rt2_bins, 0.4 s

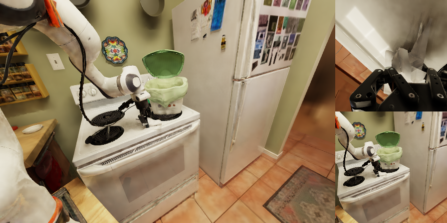R 526 84 17, 4 -14 -99, 91 41 -2, 50. Camera 86 -404 392, 72 54 -42, 56 -82 -9

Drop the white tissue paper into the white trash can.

0 126 127 131 128 130 129 255
